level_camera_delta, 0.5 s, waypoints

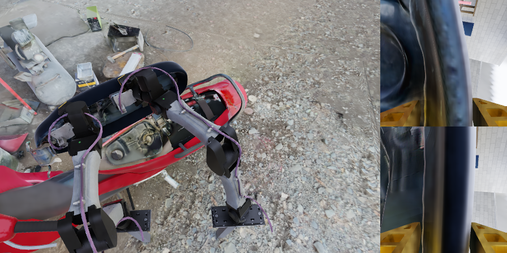R -251 609 588, -78 29 55, -20 -95 23, 37. L -431 630 479, -68 28 68, -33 -94 5, 40. Camera 1530, 1 83 55, 100 -1 0

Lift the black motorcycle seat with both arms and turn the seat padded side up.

R495477508509501511463 L504477503514504499460
